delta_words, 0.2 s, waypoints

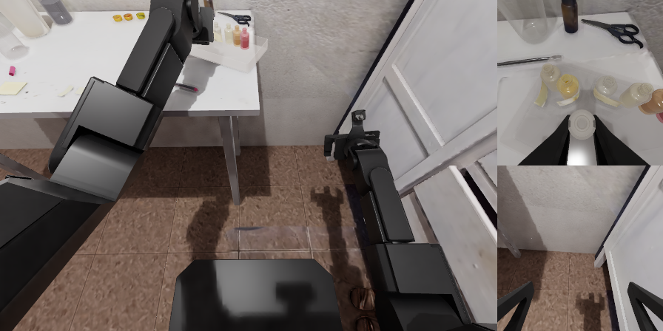R 300 500 400, 9 51 85, 99 -16 -1, 99. L -125 283 570, 7 65 76, 100 0 -10, 24. Base. Camera 321, 0 86 51, 100 0 0

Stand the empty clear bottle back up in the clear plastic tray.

R right 0 tipaway 0 L left 1 down 6 tipaway 0 close 14 B500500500
